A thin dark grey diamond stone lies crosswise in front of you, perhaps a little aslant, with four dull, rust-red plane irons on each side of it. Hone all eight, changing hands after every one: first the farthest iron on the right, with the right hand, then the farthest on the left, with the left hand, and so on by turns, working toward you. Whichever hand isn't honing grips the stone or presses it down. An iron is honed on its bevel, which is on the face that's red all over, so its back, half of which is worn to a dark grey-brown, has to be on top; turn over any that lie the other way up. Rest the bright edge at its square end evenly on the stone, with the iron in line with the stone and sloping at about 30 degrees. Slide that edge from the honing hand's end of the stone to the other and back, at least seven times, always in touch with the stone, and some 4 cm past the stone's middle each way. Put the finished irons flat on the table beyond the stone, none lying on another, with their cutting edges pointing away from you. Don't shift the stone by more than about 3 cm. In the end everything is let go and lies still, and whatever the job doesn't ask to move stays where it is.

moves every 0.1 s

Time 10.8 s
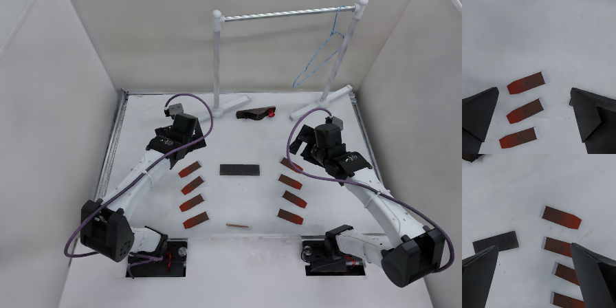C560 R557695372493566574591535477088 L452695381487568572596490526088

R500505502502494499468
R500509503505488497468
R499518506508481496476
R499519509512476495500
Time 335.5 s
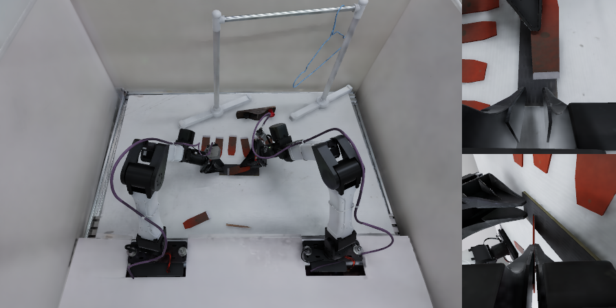C560 R504732377414550508551586500002 L488736378593537496495502400020

R545515496498497497498 L496508497497498504500
R550515496499497498498 L497507497497498504500
R549514495499497498498 L497508497497498504500
R539514494499498497498 L496508497497498504500
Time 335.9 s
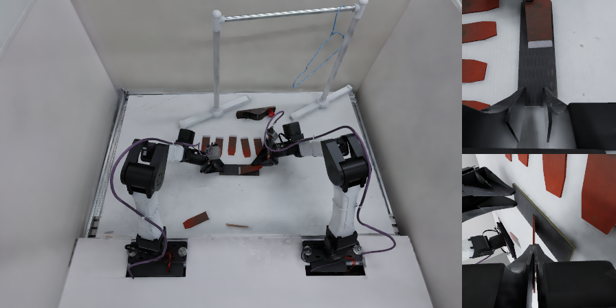C560 R515733378413548506548588502002 L488736378593537496495502400020

R532513492499498497498 L497508497497498504500
R527513491499498497498 L497507497497498504500
R526513492499499497498 L497507497497498504500
R526512493499500497498 L497508497497498504500
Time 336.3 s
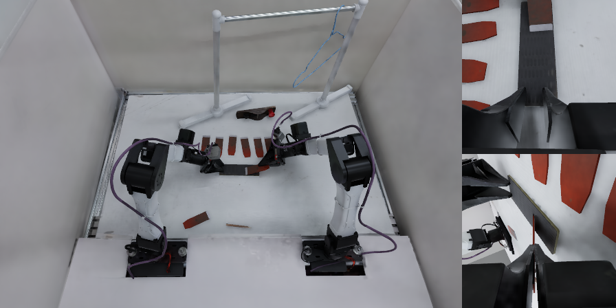C560 R523733378412546505547588503002 L488736378593537496495502400020

R522512494499500496498 L497508497497498504500
R519512493499500496498 L497508497497498504500
R514509495498500497498 L497508497497498504500
R511506497498501498498 L497508497497498504500
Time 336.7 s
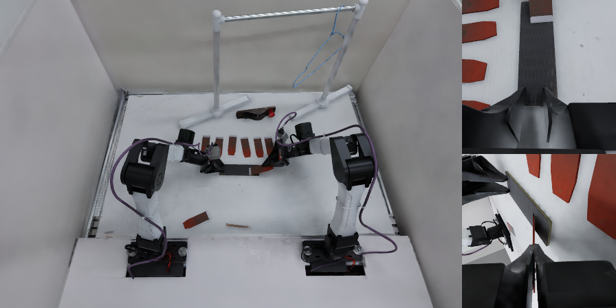C560 R526733377411546504546589503002 L488736378593537496495502400020

R509504500497501500498 L497507497497498504500
R507502501497502500498 L497508497497498504500
R506502501497501500498 L497508497497498504500
R505503500 L497507497497498504500
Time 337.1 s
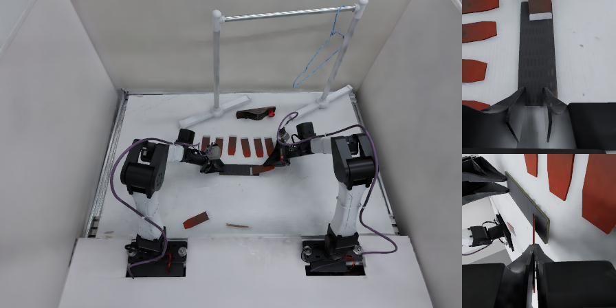C560 R527733378411546505546589502002 L488736378593537496495502400020

R504503499 L497508497497498504500
R504504499 L497508497497498504500
R504504498 L497508497497498504500
R503504499 L497508497497498504500
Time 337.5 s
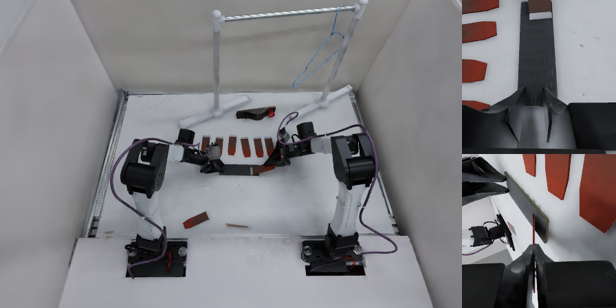C560 R528733378411546504546589501002 L488736378593537496495502400020

R502502499 L497508497497498504500
R501502499 L497508497497498504500
R501502499 L497508497497498504500
L497507497497498504500
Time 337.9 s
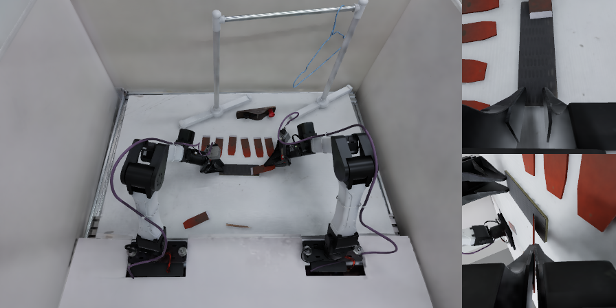C560 R528733377411545504545589500002 L488736378593537496495502400020

L497507497497498504500
L497508497497498504500
L497508497497498504500
L496508497497498504500
L497507497497498504500
L497507497497498504500
R502501503500501499498 L497508497497498504500
R503501507500502498498 L497508497497498504500
R496502510501503497498 L496508497497498504500
R490503512501504496498 L497508497497498504500
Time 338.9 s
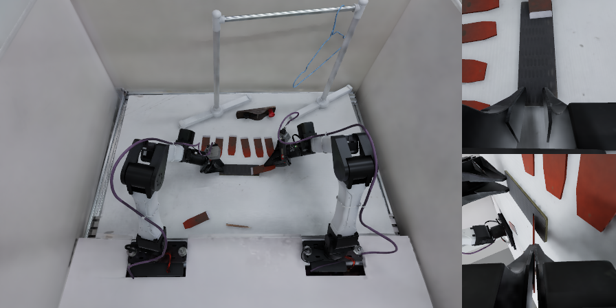C560 R528733378411545504545589499002 L488736378593537496495502400020

R483503512502504495498 L497507497497498504500
R478503513503504495498 L497508497497498504500
R473502511504503495498 L497508497497498504500
R471502510503503496498 L497507497497498504500
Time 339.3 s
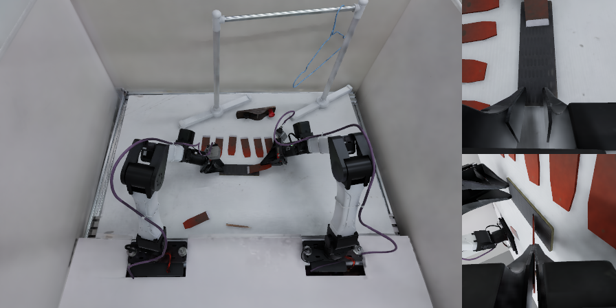C560 R524733379412547505547588498002 L488736378593537496495502400020

R472502509503503496498 L497507497497498504500
R473501509502504496498 L497508497497498504500
R473501508502505496498 L497508497497498504500
R472501508502505496498 L497508497497498504500
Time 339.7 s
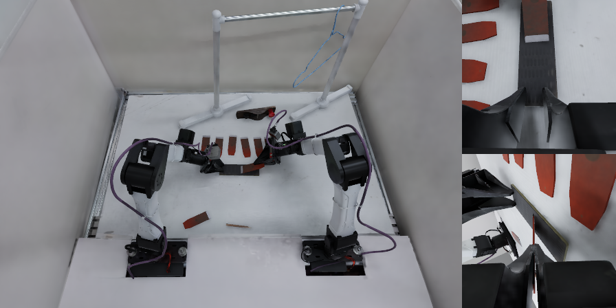C560 R517733379413548506548588498002 L488736378593537496495502400020

R472501507502506496498 L496508497497498504500
R472501506502506496498 L496508497497498504500
R472500506501506497498 L497508497497498504500
R472500505501507497498 L497508497497498504500
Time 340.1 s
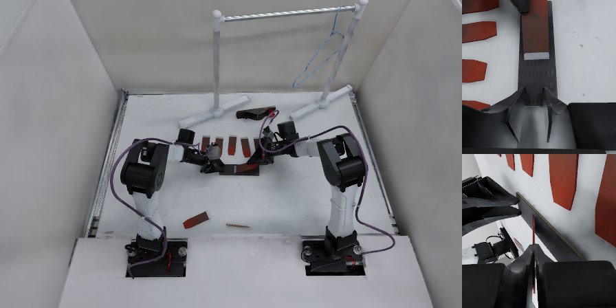C560 R510733380414550508550587497002 L488736378593537496495502400020

R472500505501507497498 L497508497497498504500
R473500505501507497498 L496508497497498504500
R494503502501503498498 L497508497497498504500
R516505500500499499498 L497508497497498504500
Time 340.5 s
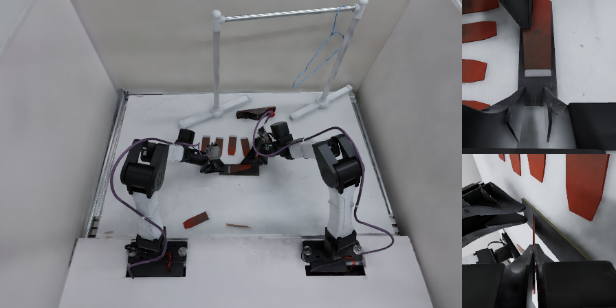C560 R505732379414551509551586496002 L488736378593537496495502400020

R526506499500497499498 L497508497497498504500
R537506497500496500498 L497507497497498504500
R544506498500496501498 L497507497497498504500
R545506497501496501498 L496508497497498504500
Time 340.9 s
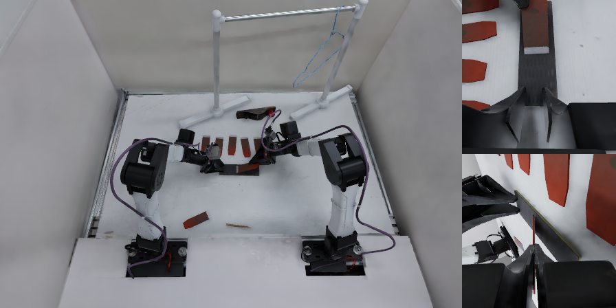C560 R515733380413549507549587497002 L488736378593537496495502400020

R547506496501496501498 L497508497497498504500
R547506494501497501498 L497508497497498504500
R536505493501497500498 L497508497497498504500
R515505497502499499498 L497508497497498504500
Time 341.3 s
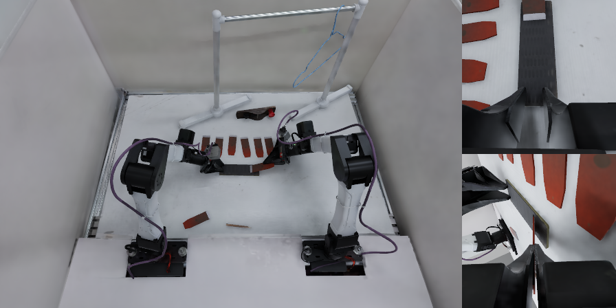C560 R528733380412546507546589498002 L488736378593537496495502400020

R493504502502500497498 L497508497497498504500
R481503504502500497498 L497507497497498504500
R474503504502500496498 L497508497497498504500
R471502504502501496498 L497508497497498504500
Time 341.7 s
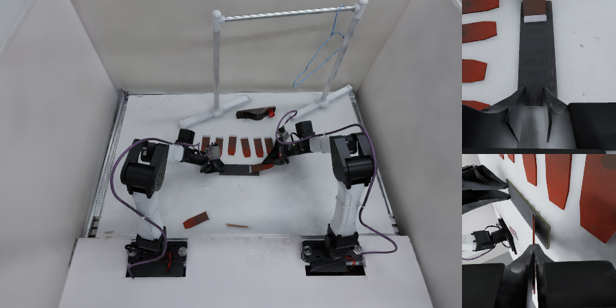C560 R525733380412547506547588499002 L488736378593537496495502400020

R471502506502502496498 L496508497497498504500
R472502507501504496498 L496508497497498504500
R473502507501504496498 L497508497497498504500
R472501507501505497498 L497507497497498504500
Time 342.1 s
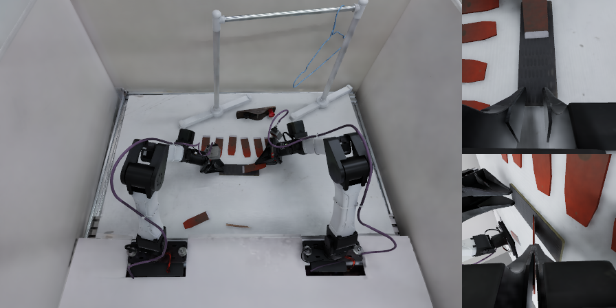C560 R518733380413548506548588499002 L488736378593537496495502400020

R472501506501505497498 L497508497496498504500
R472501506502505497498 L496508497497498504500
R472501505502506497498 L497508497497498504500
R473501505501506497498 L497508497497498504500
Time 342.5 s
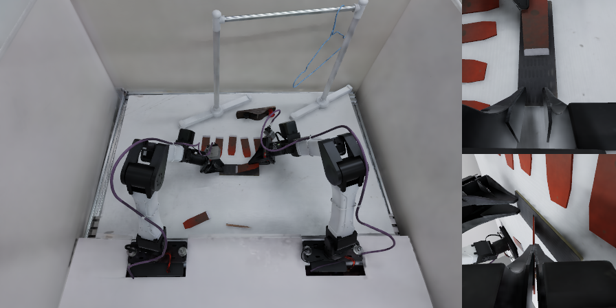C560 R512733380413549507549587498002 L488736378593537496495502400020

R473500505501507497498 L497508497497498504500
R473500504501507497498 L497508497497498504500
R474500504501507498498 L497508497497498504500
R495502501500503498498 L497508497497498504500
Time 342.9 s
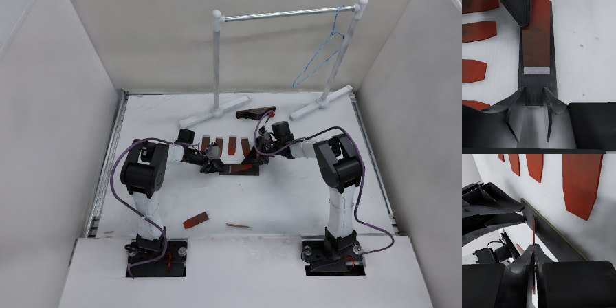C560 R505733380415551510551586496002 L488736378593537496495502400020

R516505499500499499498 L497507497497498504500
R527506498499497499498 L497508497497498504500
R538507497499496500498 L497508497497498504500
R544506497500496501498 L496508497497498504500
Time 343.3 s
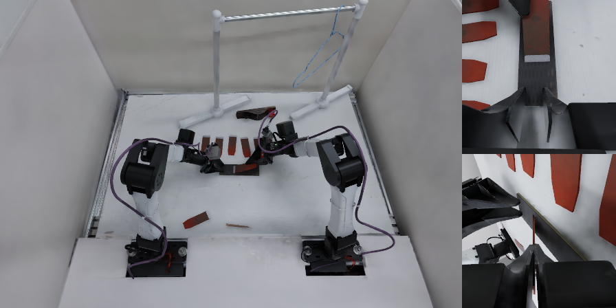C560 R511733380414550507550587497002 L488736378593537496495502400020

R545506497501495501498 L497508497497498504500
R547506495501496501498 L497508497497498504500
R546505493501497501498 L497508497497498504500
R536505493501497501498 L497508497497498504500
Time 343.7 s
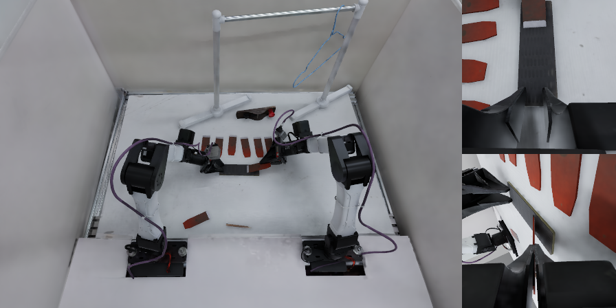C560 R526733380412547507547588498002 L488736378593537496495502400020

R514504498502499499498 L496508497497498504500
R493504502502500498498 L496508497497498504500
R481503504502500497498 L497508497497498504500
R474503504502500497498 L497508497497498504500
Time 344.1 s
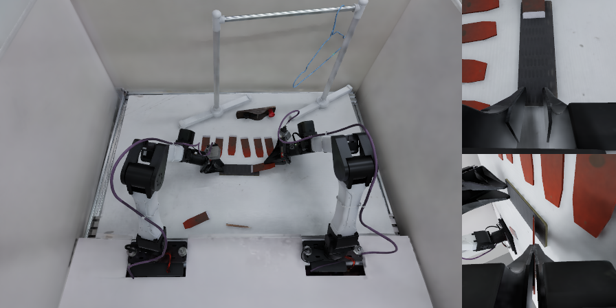C560 R528733380412546507546589498002 L488736378593537496495502400020

R471502504502501496498 L497508497497498504500
R471502505501502496498 L497507497497498504500
R472502506501504496498 L497508497497498504500
R473502507501504496498 L497508497497498504500
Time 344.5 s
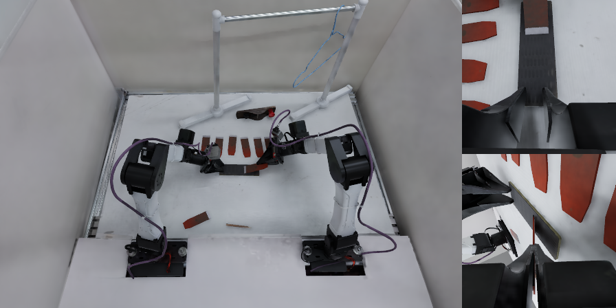C560 R520733380412548505548588499002 L488736378593537496495502400020

R473501507502505497498 L497508497497498504500
R473501506502505497498 L497508497497498504500
R472501506502506497498 L497507497497498504500
R472501505501506497498 L497508497497498504500
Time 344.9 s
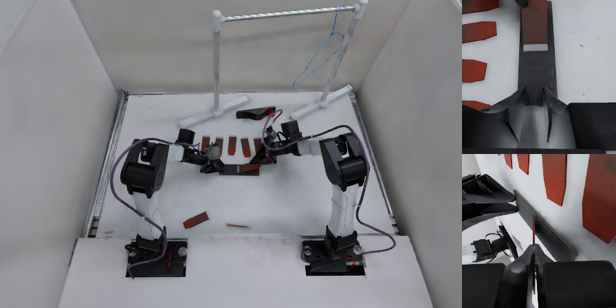C560 R513733380413549507549587499002 L488736378593537496495502400020

R473501504501506497498 L497508497497498504500
R473500503501506497498 L497508497497498504500
R474500504501507497498 L497508497497498504500
R474500504501507498498 L496508497497498504500
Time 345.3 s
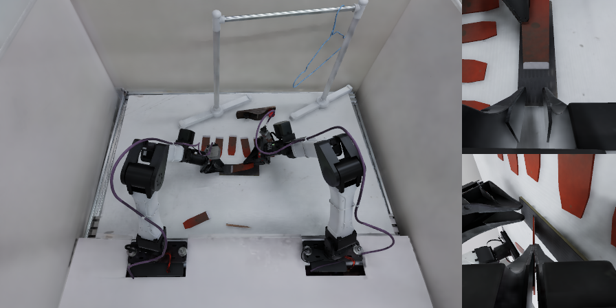C560 R506733380414551509551586497002 L488736378593537496495502400020

R495503501500503498498 L497507497497498504500
R516505498499499499498 L497507497497498504500
R527506498499497499498 L497508497497498504500
R538507496499496500498 L497508497497498504500
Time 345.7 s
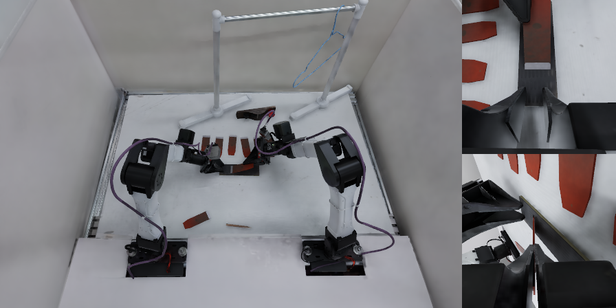C560 R508733380414550508550586497002 L488736378593537496495502400020

R541506497500496501498 L497508497497498504500
R539506496501496501498 L497508497497498504500
R532505495501496500498 L497508497497498504500
R525505494501497500498 L496507497497498504500
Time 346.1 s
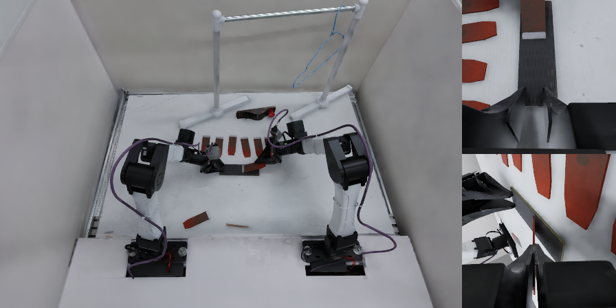C560 R519733381413548507548588498002 L488736378593537496495502400020

R520505493501497500498 L497508497497498504500
R518505495 L497508497497498504500
R516504495 L497508497497498504500
R514504496 L497508497497498504500
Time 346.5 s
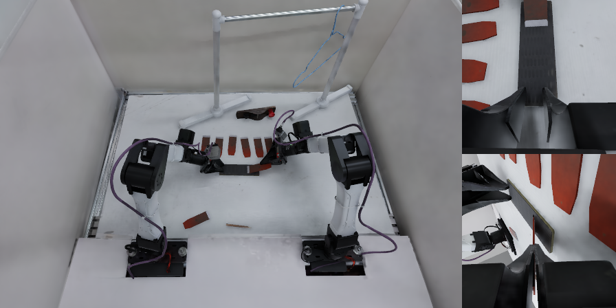C560 R525733380412547505547588500002 L488736378593537496495502400020

R512504496 L497508497497498504500
R511504497 L497508497497498504500
R509504498 L497508497497498504500
R508502499500500500498 L497508497497498504500
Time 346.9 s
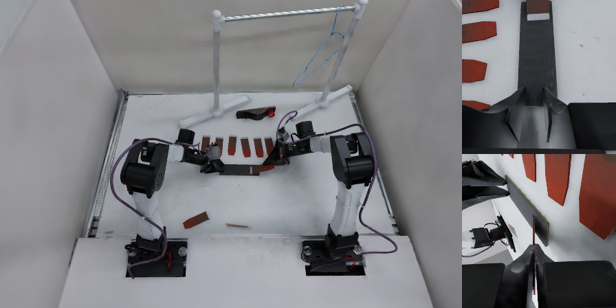C560 R527733379411546505546589500002 L488736378593537496495502400020

R507500499499500501498 L497508497497498504500
R505500499 L497508497497498504500
R503500500 L497507497497498504500
L496507497497498504500
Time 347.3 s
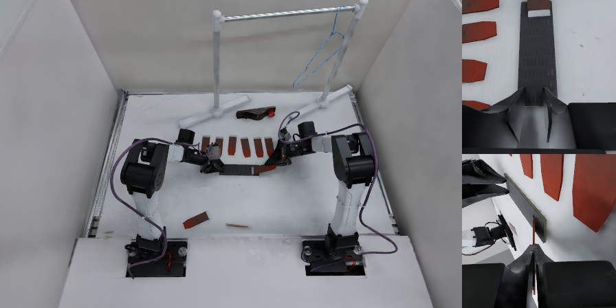C560 R529733379411546504546589499002 L488736378593537496495502400020

L497508497497498504500
L497507497497498504500
L497508497497498504500
L497508497497498504500
L497508497497498504500
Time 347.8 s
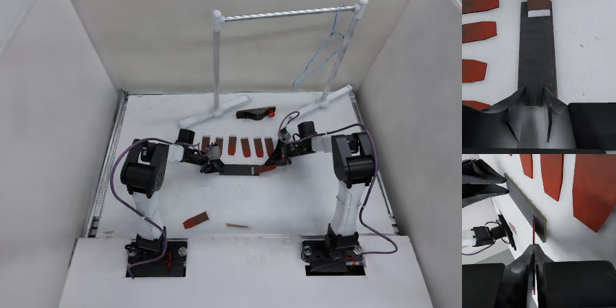C560 R529733379411546504546589499002 L488736378593537496495502400020

L497508497497498504500
L497508497497498504500
L497507497497498504500
L497508497497498504500
L497508497497498504500
R500501503501501499498 L497508497497498504500
R499502505 L497508497497498504500
R493502508502502498498 L497507497497498504500
R487503511502503496498 L497508497497498504500
R480503511503503496498 L497508497497498504500
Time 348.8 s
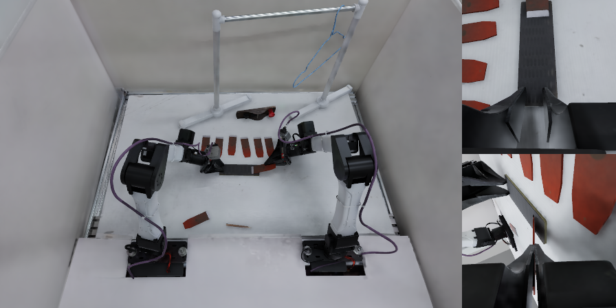C560 R528733379411546505546589498002 L488736378593537496495502400020

R476502511503503496498 L497508497497498504500
R472502509503503496498 L496508497497498504500
R472502507502503496498 L497508497497498504500
R473502506501504496498 L497508497497498504500
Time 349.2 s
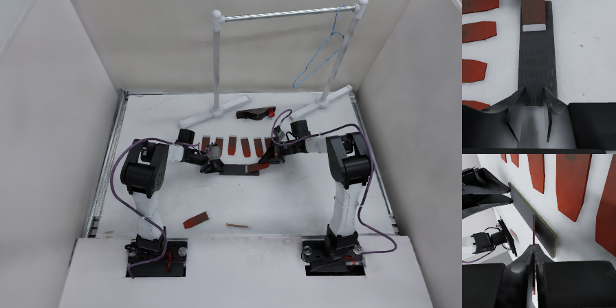C560 R521733380412547506547588499002 L488736378593537496495502400020

R473502506501504496498 L497508497497498504500
R473502505501505496498 L497508497497498504500
R472502505501505496498 L497508497497498504500
R472501504501505497498 L497507497497498504500
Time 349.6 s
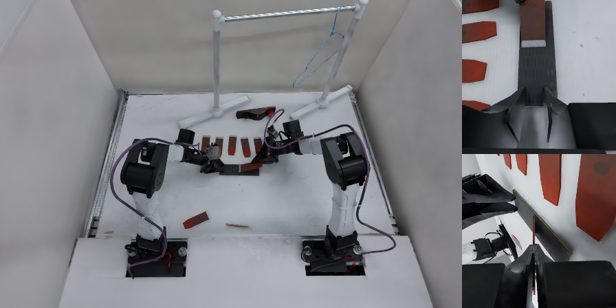C560 R515733381413549507549587499002 L488736378593537496495502400020

R472501504501506497498 L497508497497498504500
R472501504500506497498 L497508497497498504500
R473501503500507497498 L497508497497498504500
R474501503500507497498 L497508497497498504500
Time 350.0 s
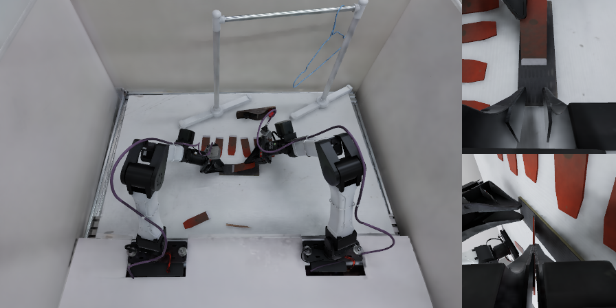C560 R508733381414550509550586498002 L488736378593537496495502400020

R474500503500507497498 L497508497497498504500
R495503500500503498498 L497507497497498504500
R516505498499499499498 L497508497497498504500
R527507497499497499498 L497508497497498504500
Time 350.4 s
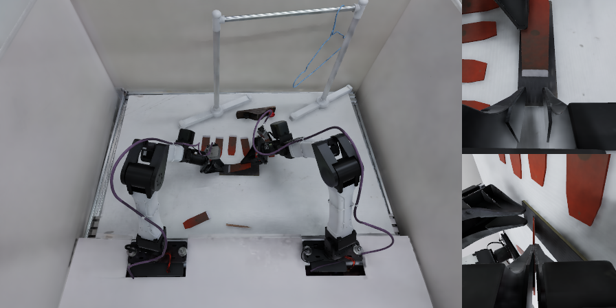C560 R505733380414551509551586497002 L488736378593537496495502400020

R538507495499496500498 L496508497497498504500
R544507496500496501498 L497508497497498504500
R545506495500496501498 L497508497497498504500
R547506493500496501498 L497507497497498504500
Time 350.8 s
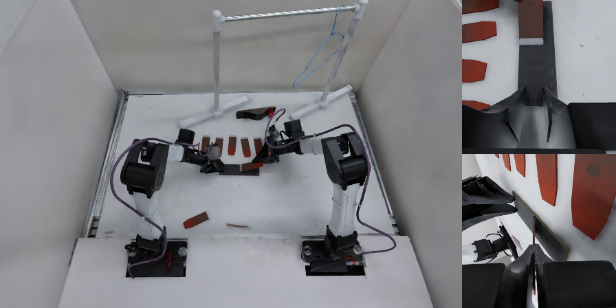C560 R518733382413548507548588498002 L488736378593537496495502400020

R547505491500497501498 L497508497497498504500
R536505491500497501498 L497507497497498504500
R514505495501499499498 L497507497497498504500
R493504500501500497498 L497507497497498504500
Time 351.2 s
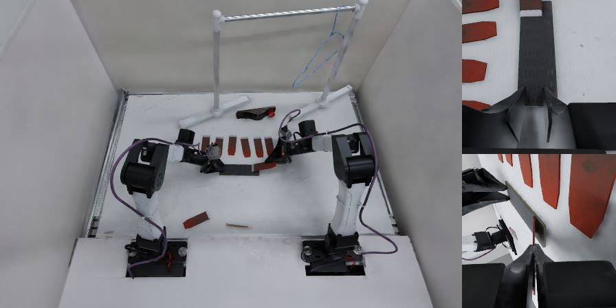C560 R529733381412546507546589498002 L488736378593537496495502400020

R481503502501500497498 L497508497497498504500
R474503502501500497498 L496508497497498504500
R471503502501501496498 L497508497497498504500
R471502503501502496498 L497508497497498504500
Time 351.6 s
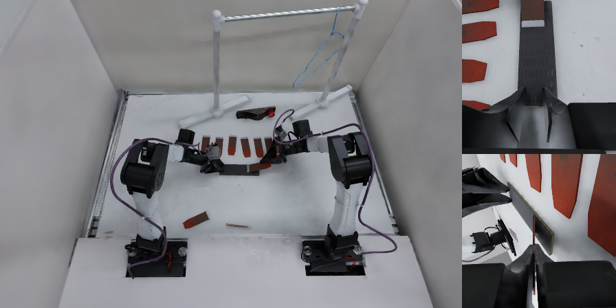C560 R523733381412547506547588500002 L488736378593537496495502400020

R473502504501504496498 L497508497497498504500
R473502504500504497498 L497508497497498504500
R473502504500505497498 L497508497497498504500
R473501504500505497498 L497508497497498504500
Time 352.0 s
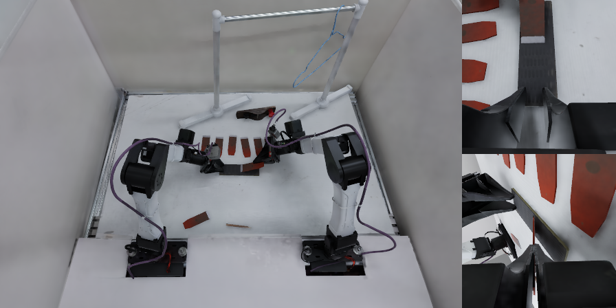C560 R516733381413549507549587499002 L488736378593537496495502400020

R473501503500505497498 L497508497497498504500
R473501503500506497498 L497508497497498504500
R473501503500506497498 L497508497497498504500
R472501503501507497498 L497508497497498504500
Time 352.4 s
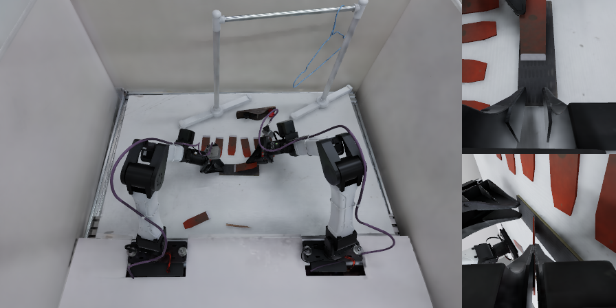C560 R509733381414550508550587498002 L488736378593537496495502400020

R473501503501507497498 L497508497497498504500
R474500503501507498498 L496508497497498504500
R496503500500503498498 L497508497497498504500
R517506497499499499498 L497507497497498504500
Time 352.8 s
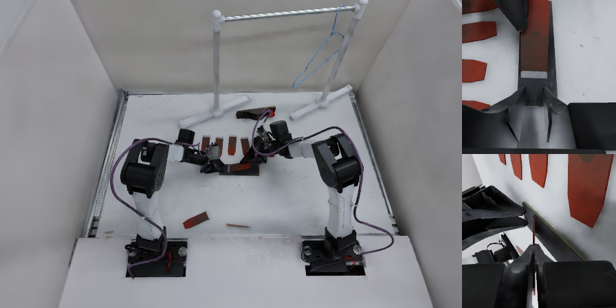C560 R504733381415551510551586497002 L488736378593537496495502400020

R528507496498497499498 L497507497497498504500
R538507495499496500498 L497508497497498504500
R545507495499496501498 L497508497497498504500
R545506495500495501498 L497508497497498504500
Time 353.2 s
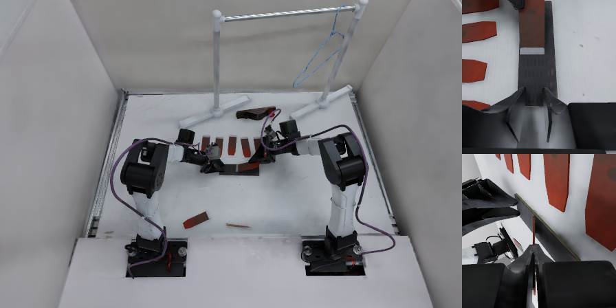C560 R514733381413549508549587498002 L488736378593537496495502400020

R547506493500496501498 L497508497497498504500
R546505491500497502498 L497508497497498504500
R536505491501497501498 L497508497497498504500
R523500492498503498498 L497494497497498504500
